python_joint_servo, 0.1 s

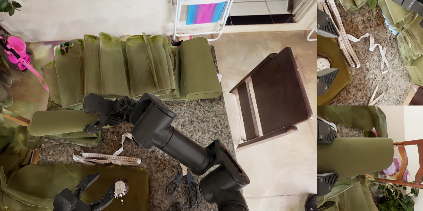R joints -51 -14 49 -95 -18 53 50, 485 167 171, 4 78 -62, 100 -5 0, 50. L joints -51 87 -86 -162 85 24 48, 264 97 133, 56 -40 -73, -58 -82 1, 64. Camera 253 -93 868, 37 -2 -93, -6 -100 0
right.servo_j([-0.890, -0.248, 0.853, -1.654, -0.322, 0.925, 0.870])
right.gripper.move(0.050)
left.servo_j([-0.896, 1.517, -1.494, -2.825, 1.484, 0.420, 0.835])
left.gripper.move(0.064)

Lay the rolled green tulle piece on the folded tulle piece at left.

right.servo_j([-0.937, -0.063, 0.908, -1.457, -0.282, 0.884, 0.820])
right.gripper.move(0.007)
